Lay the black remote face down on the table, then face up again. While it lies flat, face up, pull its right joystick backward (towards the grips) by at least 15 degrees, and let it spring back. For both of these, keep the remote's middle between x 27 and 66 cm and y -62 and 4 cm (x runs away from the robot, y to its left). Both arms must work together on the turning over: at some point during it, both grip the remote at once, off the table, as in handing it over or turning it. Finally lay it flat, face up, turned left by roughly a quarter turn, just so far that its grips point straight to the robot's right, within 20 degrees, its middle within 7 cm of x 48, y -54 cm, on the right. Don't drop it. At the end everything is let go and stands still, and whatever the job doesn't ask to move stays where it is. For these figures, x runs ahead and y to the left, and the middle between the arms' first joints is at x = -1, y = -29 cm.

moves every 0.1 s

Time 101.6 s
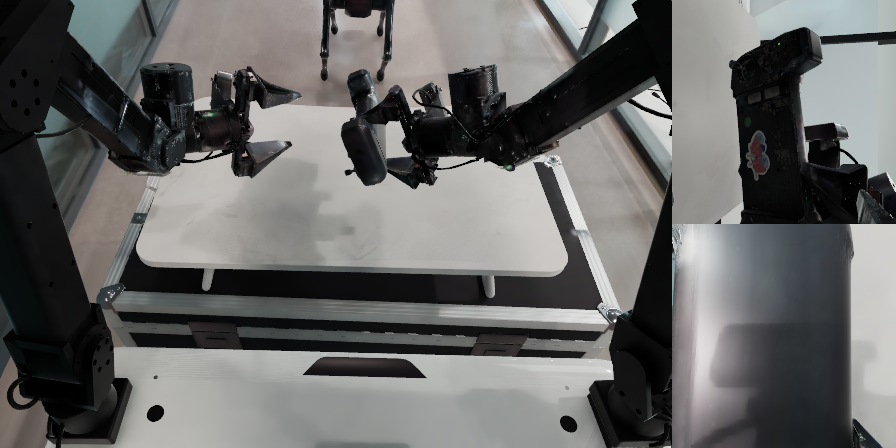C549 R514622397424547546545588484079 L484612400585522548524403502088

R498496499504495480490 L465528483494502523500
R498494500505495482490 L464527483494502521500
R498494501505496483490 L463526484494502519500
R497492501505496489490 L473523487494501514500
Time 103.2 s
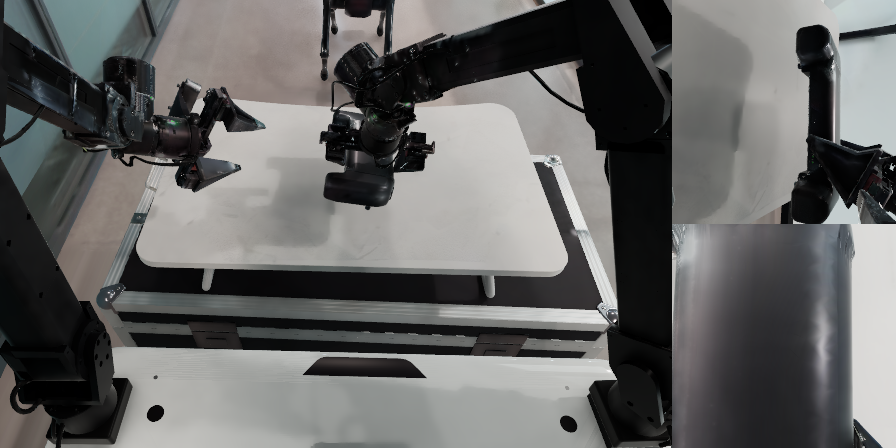C549 R515634397494591541600508496079 L469620394576547545550414506088

R502508503503499479490
R503508503502499478490
R504510503503499478490
R505511502503499478490
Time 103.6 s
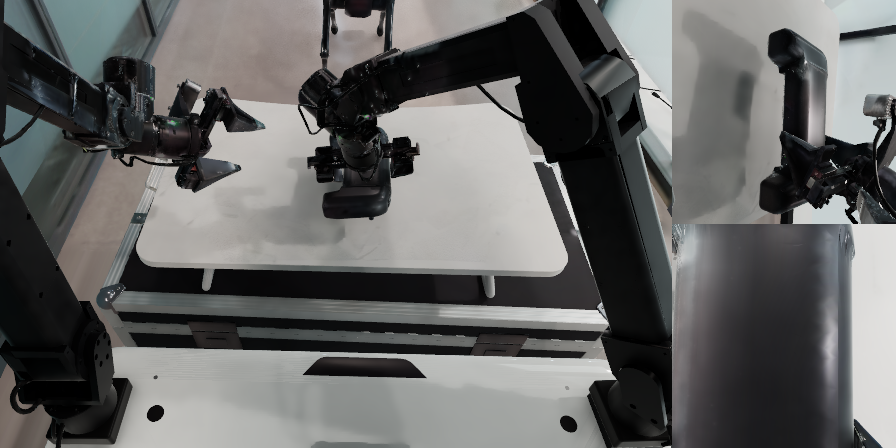C549 R515641397517589541598483498079 L469621394576547545550414506088

R505504503503500485490
R504501503503500490490
R504500505504500493490
R503502504504500494490
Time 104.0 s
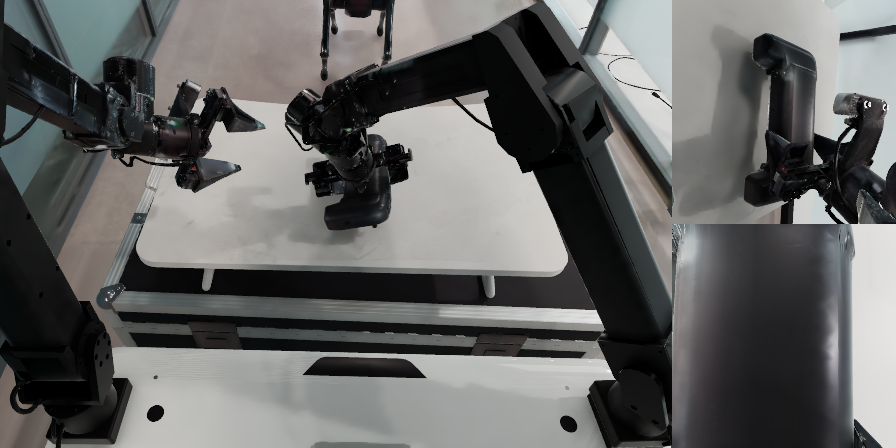C549 R516646397525587541596472499079 L469621394576547545550414506088

R502502503503500495490
R501499504504500496490
R501500503503500498490
R501501502
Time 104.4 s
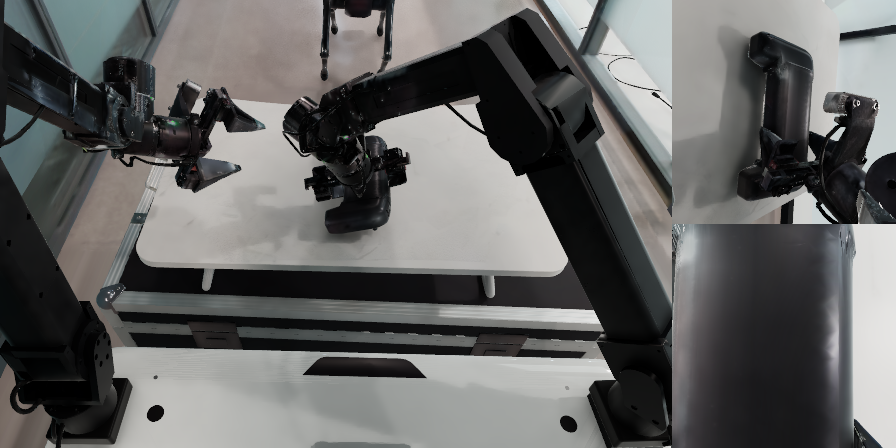C549 R516647398527586544595470499079 L469621394576547545550414506088

R501503501
R501504500
R501502498500500498514
R501501498499500498509
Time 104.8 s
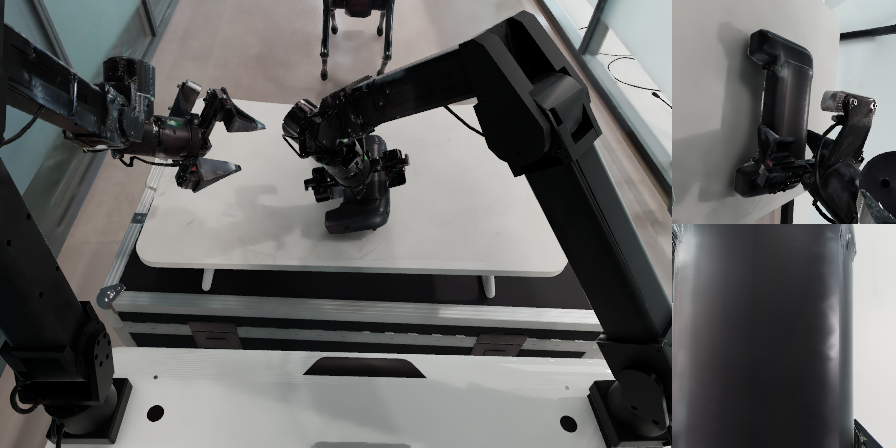C549 R516648399528585545595470498082 L469621394576547545550414506088

R502501498499500498507
R502500497
R502500497
R503499497
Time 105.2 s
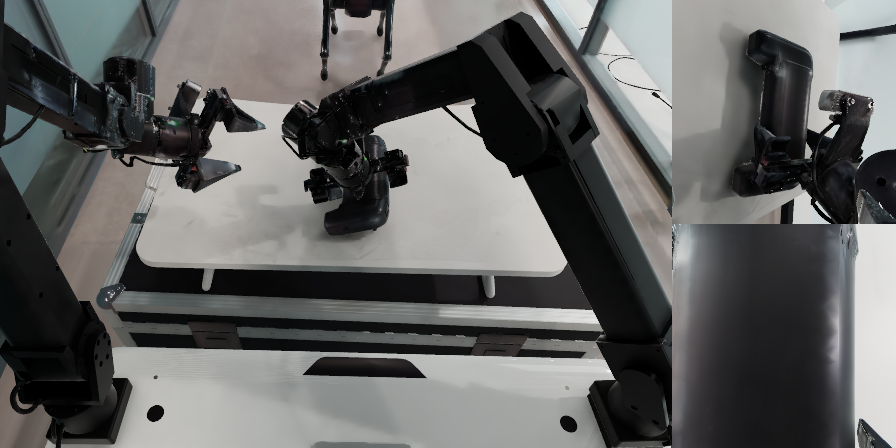C549 R516648399528585544595469498086 L469621394576547545550414506088

R502499498
hold
hold
hold
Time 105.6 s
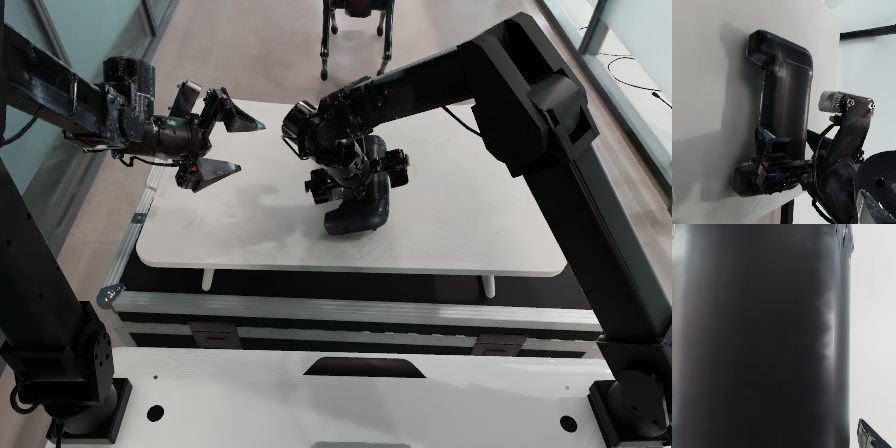C549 R516648398529585544595468498086 L469621394576547545550414506088

hold
R498495498
R496489496
R492480494
R491473493
